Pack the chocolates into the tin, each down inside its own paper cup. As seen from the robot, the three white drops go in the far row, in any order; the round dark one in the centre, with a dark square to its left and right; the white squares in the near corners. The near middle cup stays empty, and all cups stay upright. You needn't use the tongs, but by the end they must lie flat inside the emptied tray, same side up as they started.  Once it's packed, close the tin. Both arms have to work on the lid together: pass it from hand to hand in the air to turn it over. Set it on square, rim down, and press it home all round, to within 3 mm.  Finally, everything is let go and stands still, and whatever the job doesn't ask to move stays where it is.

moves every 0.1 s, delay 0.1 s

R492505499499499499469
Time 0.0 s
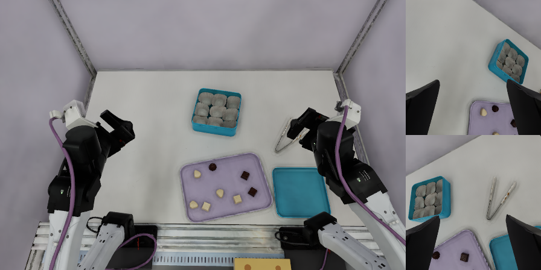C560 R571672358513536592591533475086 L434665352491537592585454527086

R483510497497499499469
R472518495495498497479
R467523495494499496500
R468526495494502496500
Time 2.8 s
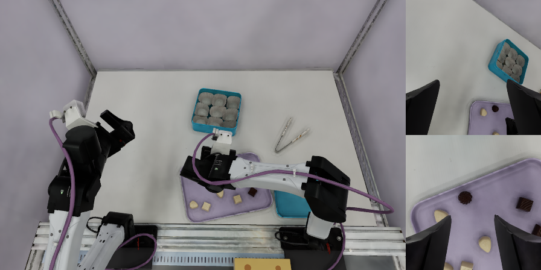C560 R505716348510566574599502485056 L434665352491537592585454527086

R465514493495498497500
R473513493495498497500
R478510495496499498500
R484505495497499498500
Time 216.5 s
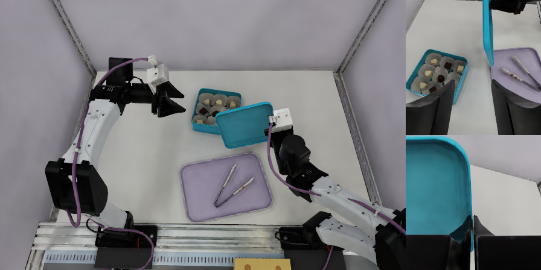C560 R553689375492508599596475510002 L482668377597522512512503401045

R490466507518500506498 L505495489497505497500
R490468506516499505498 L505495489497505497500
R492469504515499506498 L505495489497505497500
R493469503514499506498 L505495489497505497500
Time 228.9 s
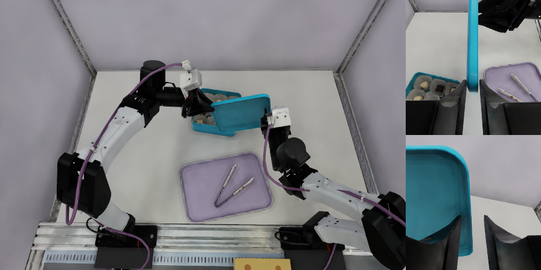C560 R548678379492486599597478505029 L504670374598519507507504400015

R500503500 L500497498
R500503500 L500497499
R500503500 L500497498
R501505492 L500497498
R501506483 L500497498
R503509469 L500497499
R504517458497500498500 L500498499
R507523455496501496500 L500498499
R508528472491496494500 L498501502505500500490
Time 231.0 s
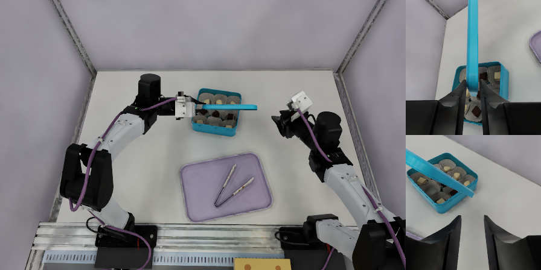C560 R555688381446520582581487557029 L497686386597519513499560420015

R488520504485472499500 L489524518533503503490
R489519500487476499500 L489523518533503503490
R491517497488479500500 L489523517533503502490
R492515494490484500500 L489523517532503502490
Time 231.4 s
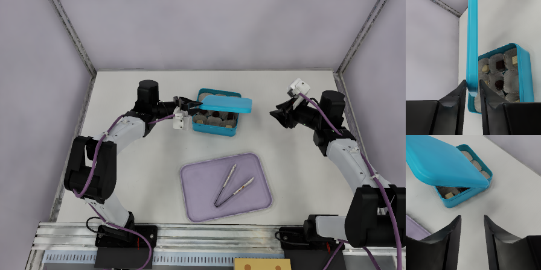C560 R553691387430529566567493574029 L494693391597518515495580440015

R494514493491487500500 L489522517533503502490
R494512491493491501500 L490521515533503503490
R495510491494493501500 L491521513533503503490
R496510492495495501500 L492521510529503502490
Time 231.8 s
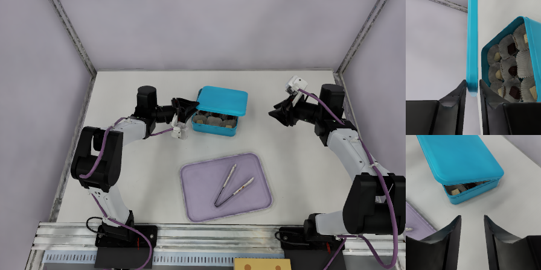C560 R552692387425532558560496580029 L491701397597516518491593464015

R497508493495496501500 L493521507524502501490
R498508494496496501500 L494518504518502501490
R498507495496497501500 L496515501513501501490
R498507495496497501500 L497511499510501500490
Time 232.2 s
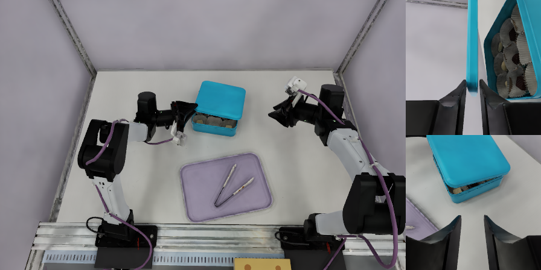C560 R552693387424533557559497581029 L489708400597514518489598483015

R497507495496497501500 L498511498507500500490
R497507495496497501500 L497513498504500500490
R498507495496497501500 L497514498
R498507495496497501500 L497514498
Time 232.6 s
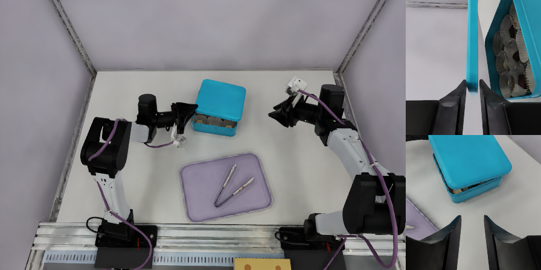C560 R552693387424533557559497581029 L489710401597513518489599490015

R497507495496497501500 L497514497502500500490
R497507495496497501500 L497512497
R497507495496497501500 L497509496
R498507495496497501500 L496507497
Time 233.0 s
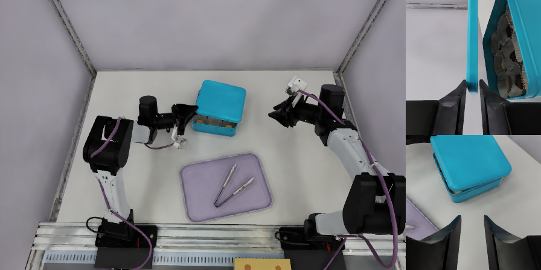C560 R552693387424533557559497581029 L489712401598513518489599492015

R498507495496497501500 L497505496
R498506496496497501500 L496506496
R498505496497497501500 L497507496
R498504497497498501500 L497507496
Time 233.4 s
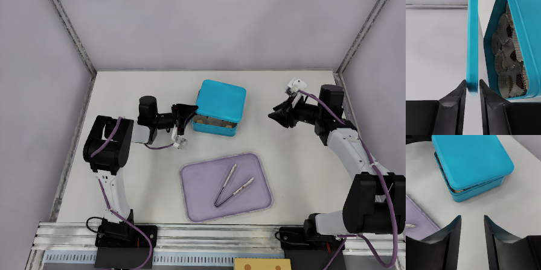C560 R552693386424534556558498581029 L489712401598512518489599493015

R498505496497498501500 L497507496
R499505497497498501500 L497507496
R498505496497498501500 L497507496
R498505497497498501500 L497506497
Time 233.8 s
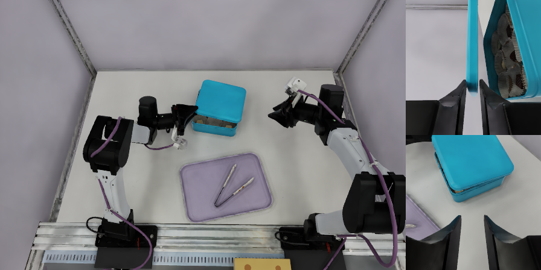C560 R552693386424534555558498581029 L489713401598512518489599493015

R499505497497498501500 L498503499
R499504497497498501500 L498502500
R498504497497498501500 L498502500
R498504497498498501500 L499502500
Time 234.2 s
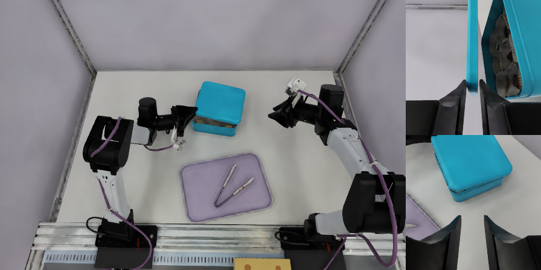C560 R552693386424534555558498581029 L489713400598512518489599492015

R498504497498498501500 L499502500
R498505497498498501500 L499502500
R498505497498498501500 L499502500
R498504497498498501500 L499502500
R498505497498498501500 L499502500
R498505496498498501500 L499502500
R498505497498498501500 L499502500
R498505497498498501500 L499502500
R498505496498498501500
R498505496498498501500
R498505497498498501500
R498505497498498501500
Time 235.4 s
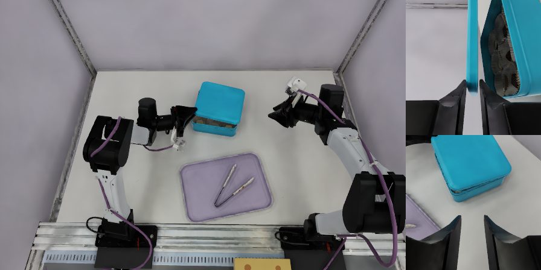C560 R552693386424534555558498581029 L488714400597513518489599492015

R498505497498498501500
R498505496498498501500 L499500500501499500490
R498505497498498501500 L498501501503498499490
R499505497498498501500 L498506501503498499490
R499505497498498501500 L498510503502498500490
R499505497 L498510504
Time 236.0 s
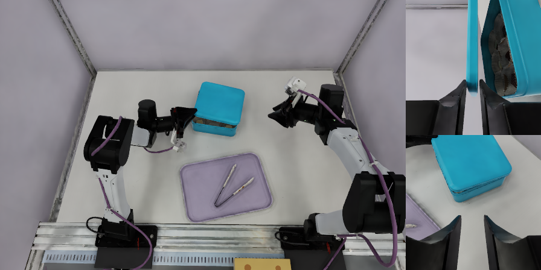C560 R552693386423534555558498582029 L488715400598512519489599495015

R499504497 L499508504
R499504497 L499507503
R499505497 L499508503
R499504497 L499507503
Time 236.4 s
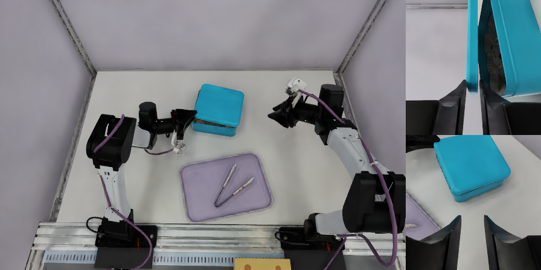C560 R552693386423533555557498582029 L488718400597512519489599494015

R499504497 L499506503
R499505497 L499505503
R499505497 L499503503
R499504497 L499502503
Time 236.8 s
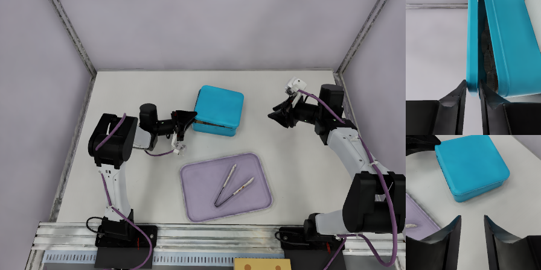C560 R552693386423533555557498582029 L488720400597512519489599494015

R499505497 L499500502
R499505497 L499500502
R499505497 L499500502
R499505497 L499500503
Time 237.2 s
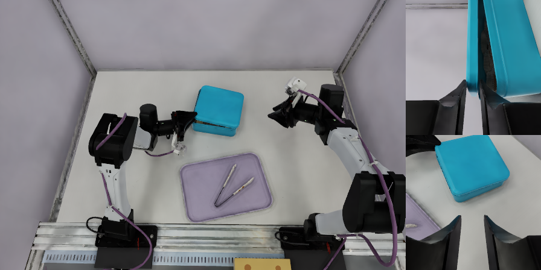C560 R552693386423533555557498582029 L488721400597512519489599495015

R499505497 L499500503
R499505498 L499500503
R500504498 L499500503
R500504498 L499500503
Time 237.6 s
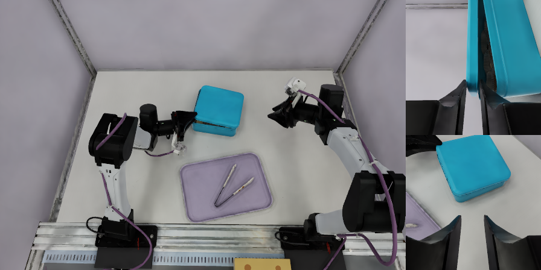C560 R552694386423533554557499582029 L488721400597511519489599495015

R500503498 L499500503
R500502498 L499500503
R500502498 L500500502
R500502498
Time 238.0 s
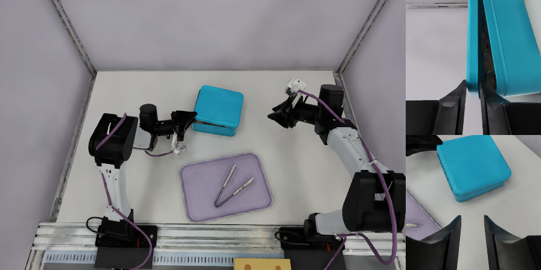C560 R552694386422533554557499582029 L488721400597512520489599495015

R500502498
R500502498
R500502498
R500502499
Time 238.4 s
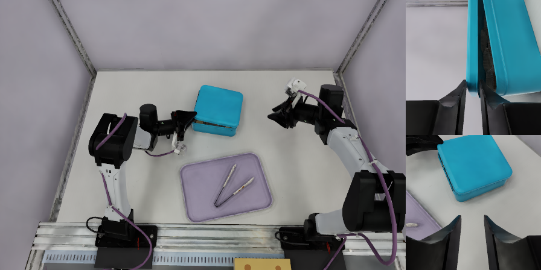C560 R552694386422534553556500583029 L488721400597512521489599495015

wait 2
L498499499
L496499497
L494499496
L492499494500500499490
L493501493501501498490
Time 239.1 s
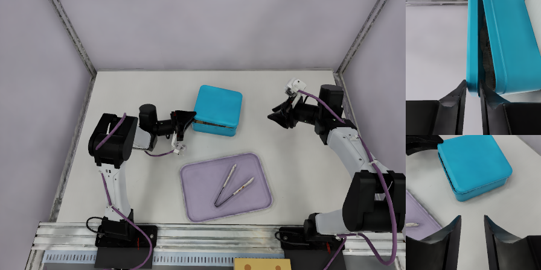C560 R552694386422534553556500583029 L487721401597512521489599495015

L494504493501501496490
L496504494501501496490
L497506495501502496490
L498505495501502497490
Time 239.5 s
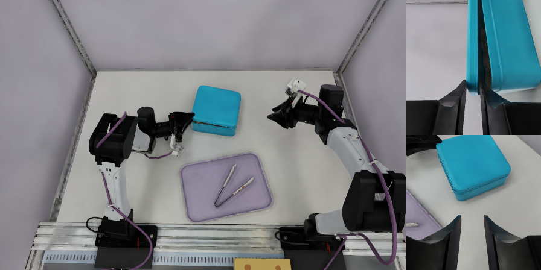C560 R552694386422534553556500583029 L485722400597509522491600496015

L498504495501502498490
L499503495
L499503495
L499503495
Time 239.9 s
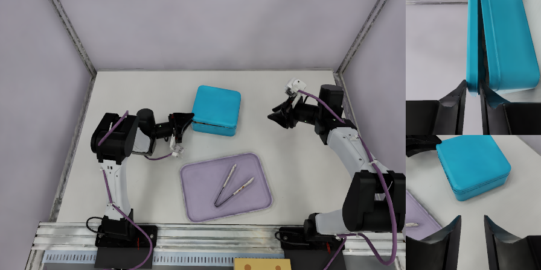C560 R552694386422534553556500583029 L485722400597507522493600498015

L499503495
L499502495
L499502496
L499502496
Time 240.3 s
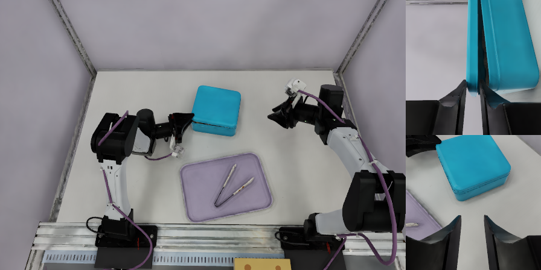C560 R552694386422534553556500583029 L485722400597507522493600498015

L499502497
L499502497
L500502497
L500502497
L500502497
L500502497
L500501497
L500501497
L500501497
L500501498
L500501498
L500500498
L500500498
L500500498
L500500498
L500500498
L500500498
R500500500500500500477 L500500498500501500514
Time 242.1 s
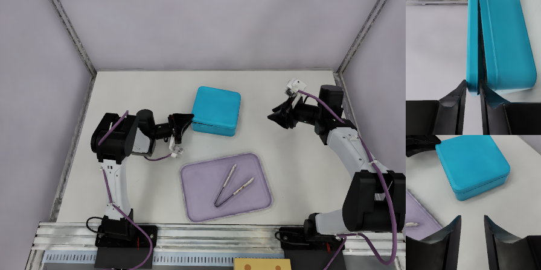C560 R552694385422534553556500583029 L485723399597507521493600497015

R500500500500500500477 L500500498500500500508
R500500500500500500484 L501500499500500500507
hold
hold
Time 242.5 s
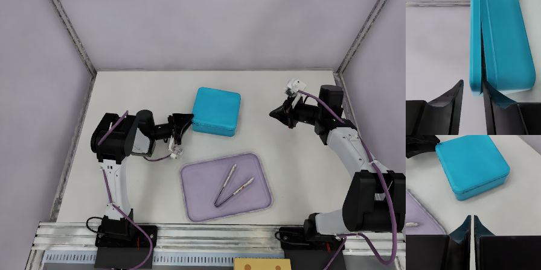C560 R552694385422534553556500583003 L485723399598507521494600497023

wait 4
L496500498
L492500496
L488500493
L485498491
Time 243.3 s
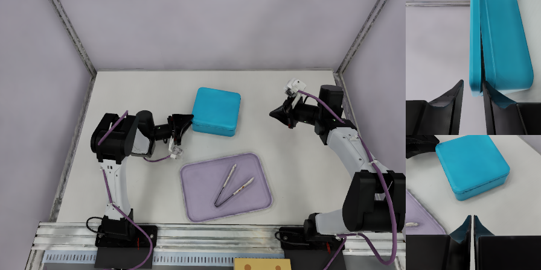C560 R552694385422534553556500583002 L484723398598507521494600497022

R493502503497502498500 L481494490497498500500
R486505507494504495500 L478490489495496499500
R476510513490508491500 L475479491493492499500
R466510519486512487500 L473472492489489498500
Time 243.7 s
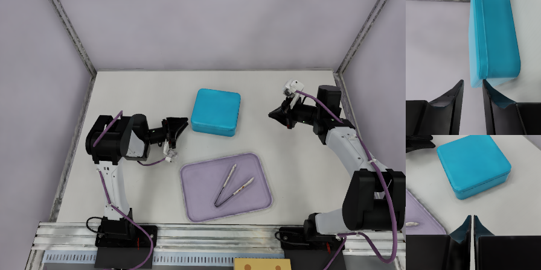C560 R550697386423537552557502582002 L478724395597508524494600493022

R475503520490512489500 L479477496490490498500
R478503522489515488500 L477479498487487498500
R480506523487518487500 L474486499483485498500
R483503521489516488500 L477492499483486498500
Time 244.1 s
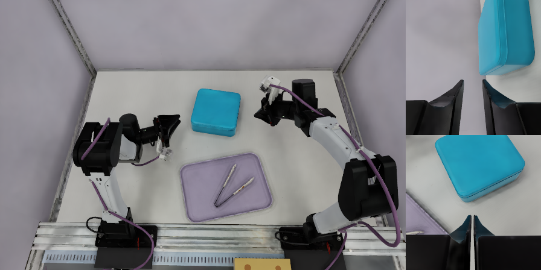C560 R539701389430551550561505579002 L472715392594507532497599485022

R475505519489516487500 L477488501485486498500
R477507518487517486500 L477491500484486498500
R483503518490516488500 L481497499485488499500
R478504518489516488500 L481496499487489499500
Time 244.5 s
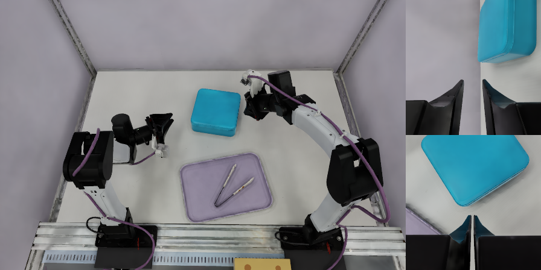C560 R530705395442565549568506573002 L466710392591510541502597474022

R478507516488517486500 L484497500488490499500
R482501515491515488500 L487502499489492499500
R478506515489515487500 L488501499491493500500
R483509511487516486500 L491502499493494500500
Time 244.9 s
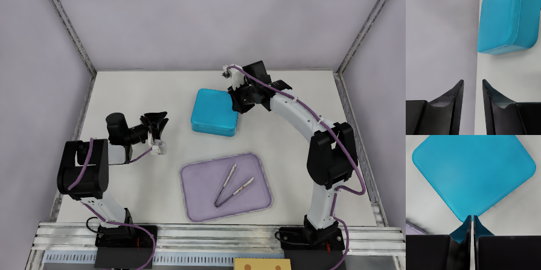C560 R521708400454576545575506566002 L462708391588512547505594467022

R487504514490515488500 L492503499494495500500
R490509510492512489500 L494502500495496500500
R495510503493510490500 L495502500496496500500
R495506507496509492500 L496501501497497500500
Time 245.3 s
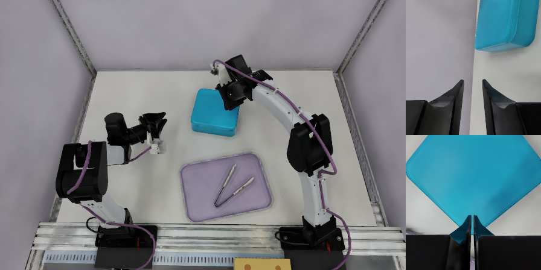C560 R515713405465585540580505559002 L461708391587514548506593463022

R494503508498508494500 L496500501499497501500
R495501506499507495500 L496500501499497501500
R496499505500506496500 L496499501499497501500
R496497506501506496500 L496499501499497501500
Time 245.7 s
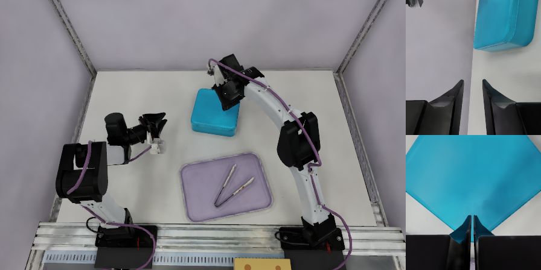C560 R513717407471588537583504556002 L461709391586514548506592462022

R496497506501505496500 L496499501
R495497506501505497500 L496499501
R496498505501504497500 L497499501
R496498504501504497500 L497499501
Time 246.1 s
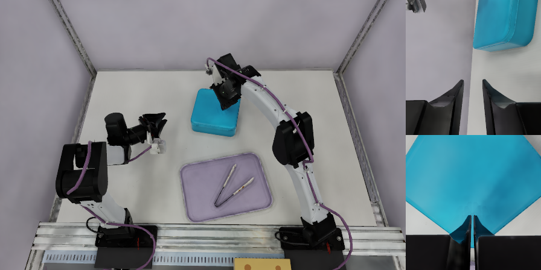C560 R512719409473589536584504554002 L461709391586514548506592462022

R497495504502504497500 L496499501
R497493503503504497500 L497499501
R498491501503504497500 L497499500
R498490501503504498500 L497499500
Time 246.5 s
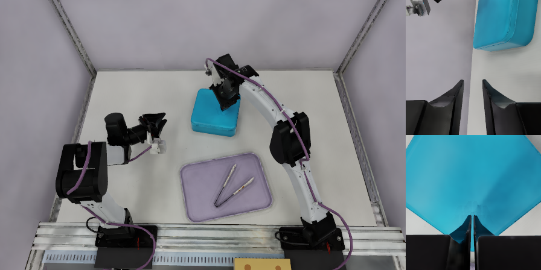C560 R512721410474590534584504554002 L460709391586514549506592462022

R498490502503503498500 L497499500
R498490503503503498500 L497498501
R497490503504503498500 L497499500
R498491503504503498500 L497499500
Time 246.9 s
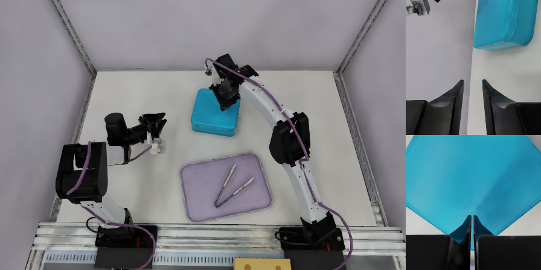C560 R512721409474590534584504553002 L460709391586514549506592462022

R498491502503503498500 L497500500
R498491502503503498500 L498500500
R498491502503503498500 L498500501
R498491502504503498500 L497500501
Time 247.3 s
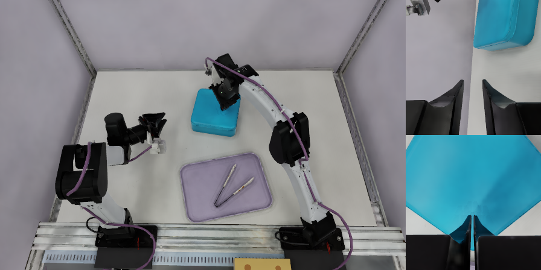C560 R512721409474590534584504553002 L460709391586514549506592462022

R498491502504503498500 L498500501
R498492502503503499500 L498500501
R498492502503503499500 L498500501
R499492502503503499500 L498500501
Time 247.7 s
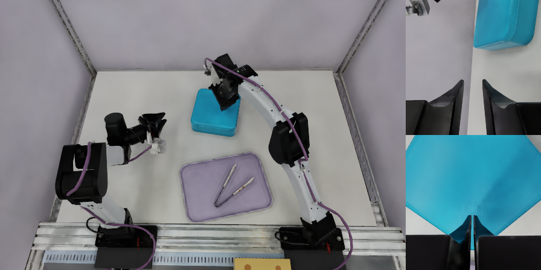C560 R512720409475590535585503553002 L460709391586514549506592462022

R499492503503502499500 L498500500
R499492502503502499500 L498500500
R499492502503502500500
R499492502503502500500
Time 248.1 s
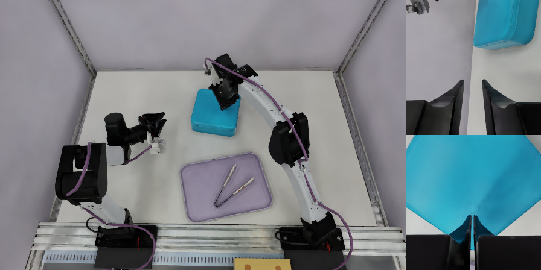C560 R512720409476590535585503553002 L460709391585515550506592462022

R498492502503502499500
R499492502503502499500
R499492502503502499500
R498492502503502500500
R498492502503502500500
R499492502503502500500
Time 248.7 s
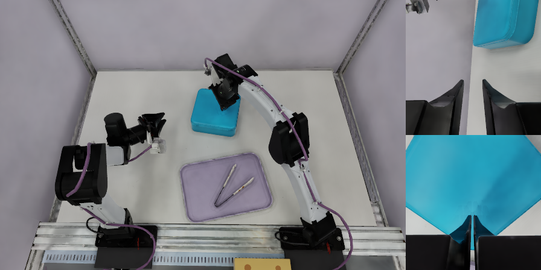C560 R512720409476590535585503553002 L460709391585515550507592461022

R499492502503502499500
R498495502503502500500
R498499502503502500500
R497502502503502500500
R497504502503502500500
R496502503504501500500
R495501503504501501500
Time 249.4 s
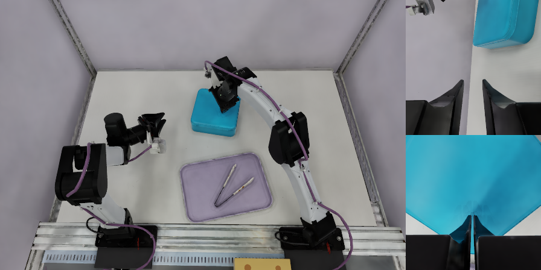C560 R512724409476591534585503553002 L460709391585515550507592461022

R496500502505501501500
R496499501505501501500
R497503499504501500500
R498505498503501500500
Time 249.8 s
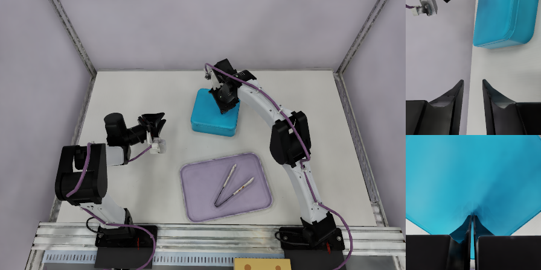C560 R512726409476590535585502553002 L460709391585515550507592461022

R498506498
R499509497
R499511496
R500512495
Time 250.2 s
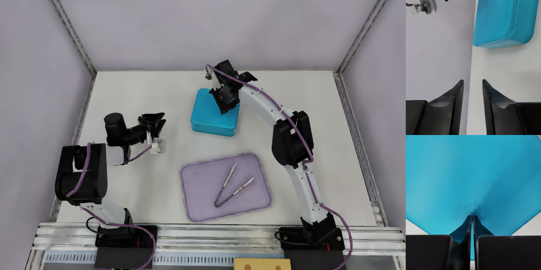C560 R512726409475589537585502553002 L460709391585515550507592461022

R500515495
R501517494
R501517494499501497500
R501517494498501497500
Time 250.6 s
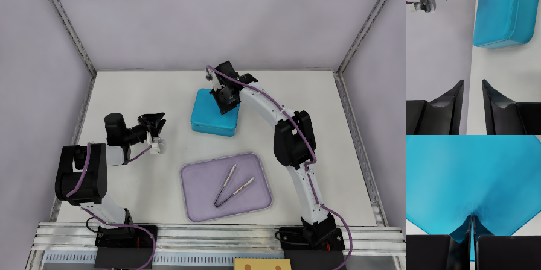C560 R512725409474588539585502553002 L460709391585515550507592461022

R501517494498501497500
R501517494498501497500
R501517494498501497500
R501517493497501497500
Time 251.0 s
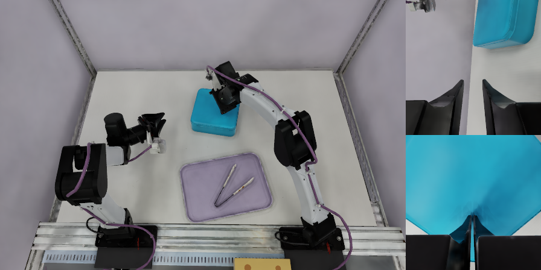C560 R512725409473588540585502553002 L460709391585515550507592461022

R501517493497501497500
R501517493497501497500
R501508494497501497540 L500499500500500500540
R501500495498501497540 L500499500500500500540
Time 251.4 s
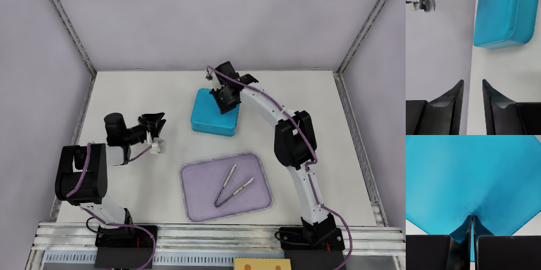C560 R512725409473588540585503553008 L460709391585515550506592461027

R504486497498501497540 L500499500500500500537
R508471500499502498530 L500500500500500500510
R507459503501502499525 L500500500500500500506
R515455497506499503513
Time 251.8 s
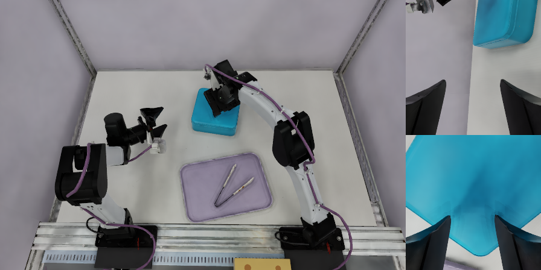C560 R510722408473589537585503553063 L460709391585515550506592462069

R523459488509496506500
R535471476512493508500
R536464480519491512500
R523459495523492514500
